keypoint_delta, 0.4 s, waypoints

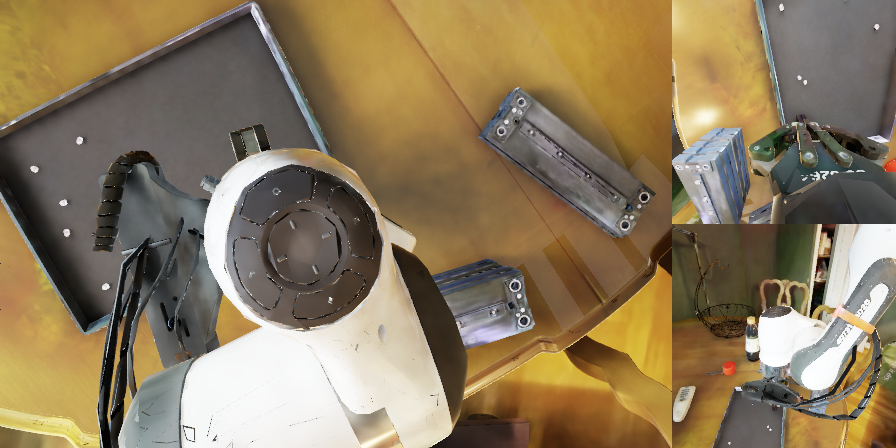R 36 661 -42, 0 100 0, -28 0 96, 4. Camera 681, 15 98 -9, 99 -15 0

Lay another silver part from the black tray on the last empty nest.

R503477498499500503502500495
